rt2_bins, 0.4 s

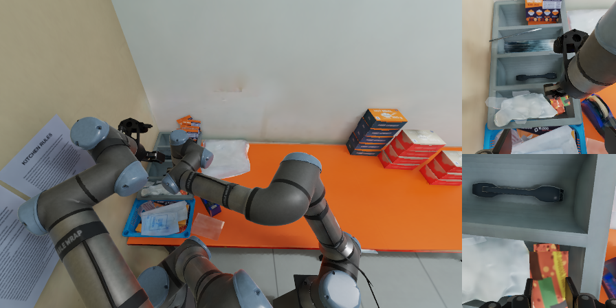R 474 312 131, -1 14 -99, 12 -98 -14, 35. L 374 361 409, 46 -3 -89, -2 -100 2, 88. Camera -80 46 975, 66 1 -75, 2 -100 0

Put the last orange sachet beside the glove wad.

0 127 128 128 128 128 128 255 128 128 128 128 128 128 0
